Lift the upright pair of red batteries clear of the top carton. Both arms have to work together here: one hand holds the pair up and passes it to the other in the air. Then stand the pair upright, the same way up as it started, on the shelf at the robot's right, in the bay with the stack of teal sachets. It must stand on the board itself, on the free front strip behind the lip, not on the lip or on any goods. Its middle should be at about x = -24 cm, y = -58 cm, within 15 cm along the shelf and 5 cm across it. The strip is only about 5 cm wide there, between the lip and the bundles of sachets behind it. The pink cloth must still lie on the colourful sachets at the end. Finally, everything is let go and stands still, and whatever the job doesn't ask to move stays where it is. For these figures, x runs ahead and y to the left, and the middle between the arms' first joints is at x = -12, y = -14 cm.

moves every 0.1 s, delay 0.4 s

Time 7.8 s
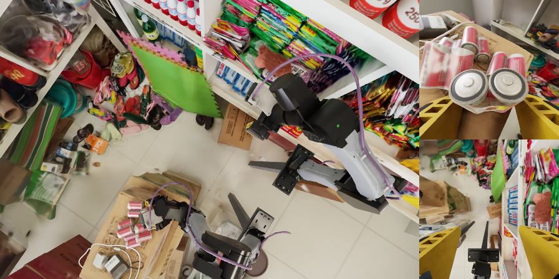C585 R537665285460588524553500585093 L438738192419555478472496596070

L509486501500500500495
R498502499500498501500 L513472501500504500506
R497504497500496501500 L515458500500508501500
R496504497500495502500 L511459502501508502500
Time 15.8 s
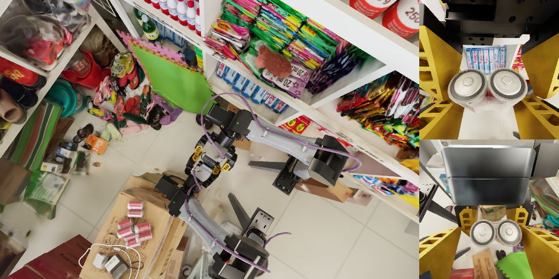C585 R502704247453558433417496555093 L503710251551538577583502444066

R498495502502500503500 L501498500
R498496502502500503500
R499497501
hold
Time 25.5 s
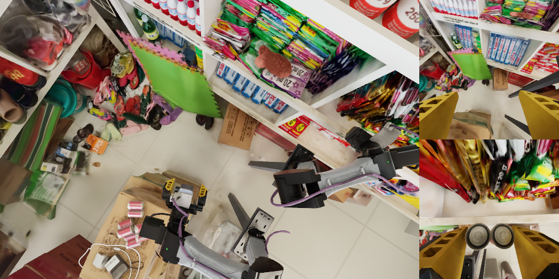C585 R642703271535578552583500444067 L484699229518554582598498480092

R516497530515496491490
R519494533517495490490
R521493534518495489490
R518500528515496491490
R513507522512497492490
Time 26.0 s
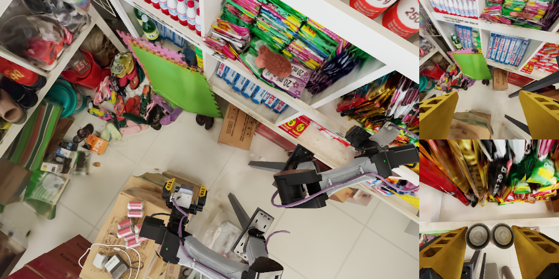C585 R645705274537574556583500444067 L484699229518554582598498480092

R508512516509497493490
R506514512507497494490
R506505510506497494490
R502510507504497497490
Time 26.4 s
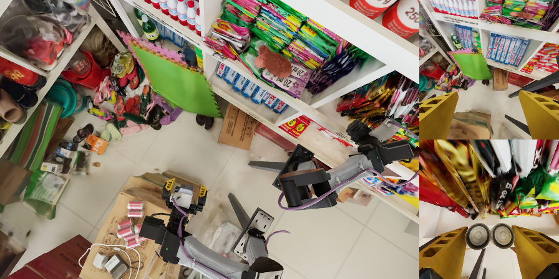C585 R649709280541565564584502445067 L484699229518554582598498480092

R500510506503497498490
R501510505503497498490
R501507505503497498490
R501506505503497498490
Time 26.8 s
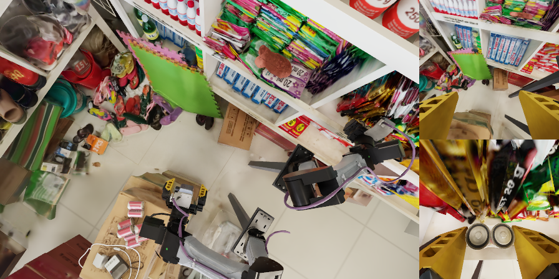C585 R651715282543560567584501446067 L484699229518554582598498480092

R500504506503497497490
R500504506502497497490
R501503505502497498490
R501504504502498499490
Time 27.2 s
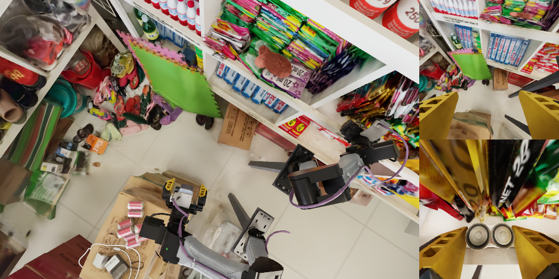C585 R650719283542560568584502446067 L484699229518554582598498480092

R499504504
R497504503
R496504502
R496504502
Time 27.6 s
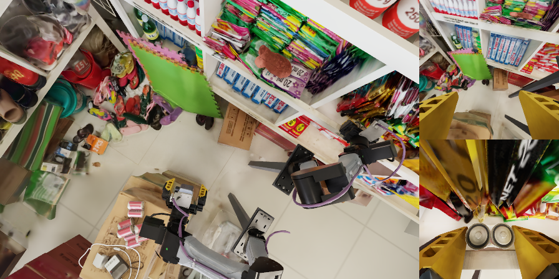C585 R651721283543559568584500446067 L484699229518554582598498480092

R496504502
R496504502
R496504502
R496504502
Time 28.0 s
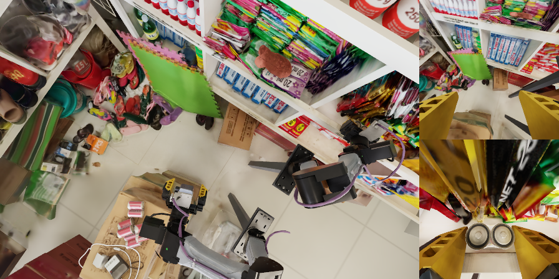C585 R652721283544558569584499446067 L484699229518554582598498480092

R496504501
R496504500
R496504500
R496504500
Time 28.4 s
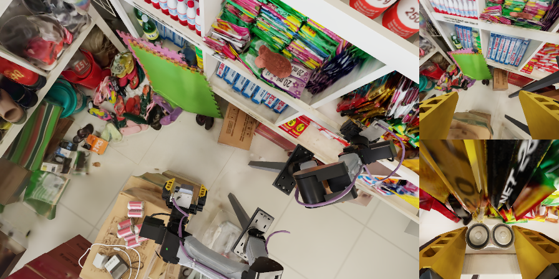C585 R652721284544557569585499447067 L484699229518554582598498480092

R496504500
R496504500
R496504500
R496504500
R496504500
R496504500
R497504499
R497503499
R497503499
R497502499499500502526
R497500499499500502526
R498500499499500501523
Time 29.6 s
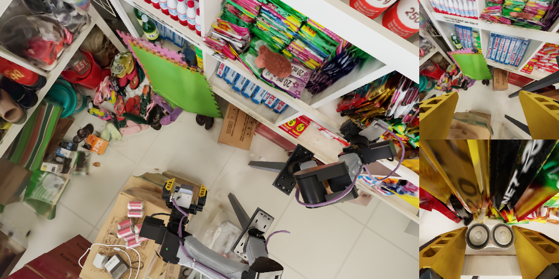C585 R652721284544557570585500448067 L484699229518554582598498480092

R507492500501501496500
R507482495501501494500
R504476491501501494500
R499466483500502495500
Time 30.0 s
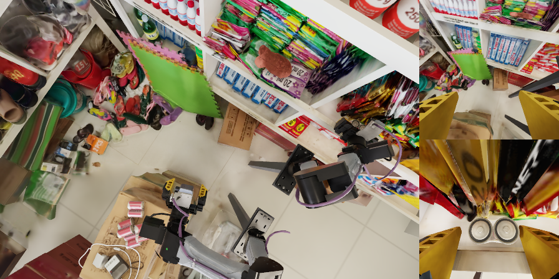C585 R649723284539560570586504449092 L484699229518554582598498480092

R497457477498502494500
R496448475496502494500
R493443475493502495500
R489447475491501498500
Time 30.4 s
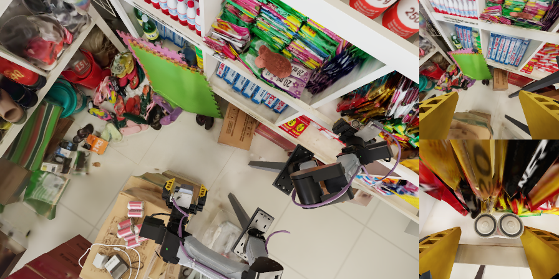C585 R646723283537561570586507449092 L484699229518554582598498480092

R486454475490501500500
R490469481492501499500
R495480488494500497500
R501485493496500494500
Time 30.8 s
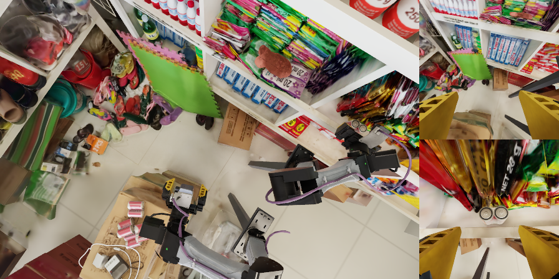C585 R643711275539563567584506446092 L484699229518554582598498480092

R508482494497500491500
R513480495497501489500
R515478495498501488500
R514480496498501488500
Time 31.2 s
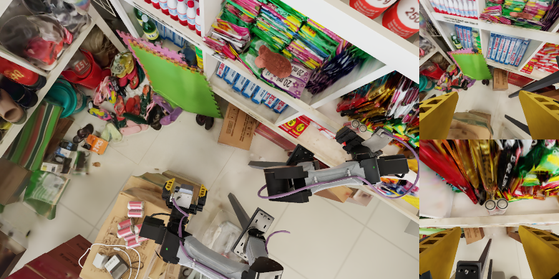C585 R637706271534569563583510445092 L484699229518554582598498480092

R511487496498501491500
R507494498498501495500
R506497499499501497500
R505497500
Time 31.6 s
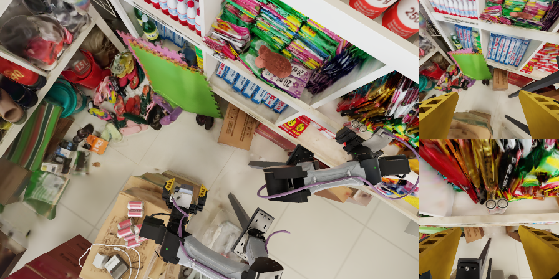C585 R638704271535569563584507445092 L484699229518554582598498480092

R504498500
R503498501
hold
hold
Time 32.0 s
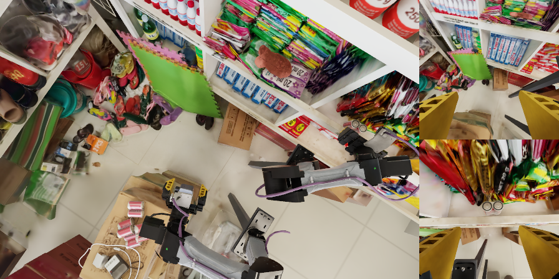C585 R639702270539569561583502445092 L484699229518554582598498480092

hold
hold
hold
hold
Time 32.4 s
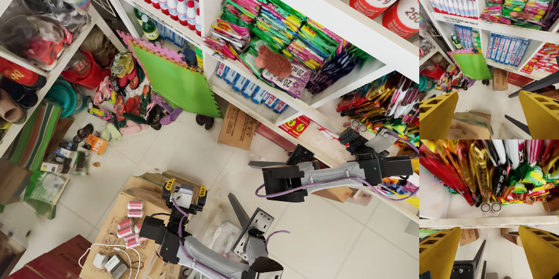C585 R640701270540568561583500445092 L484699229518554582598498480092

hold
hold
hold
hold
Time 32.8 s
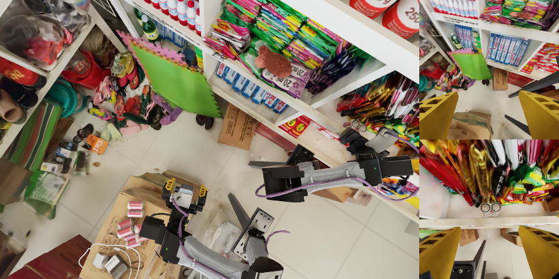C585 R640701270541568561583500445092 L484699229518554582598498480092

hold
hold
hold
hold
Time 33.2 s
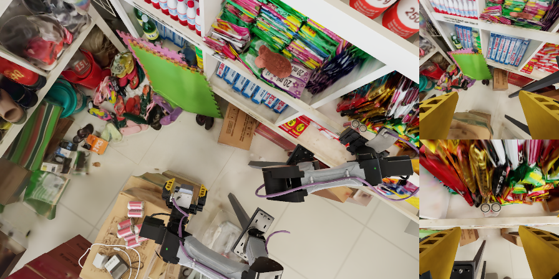C585 R640701270541568561583500445092 L484699229518554582598498480092

hold
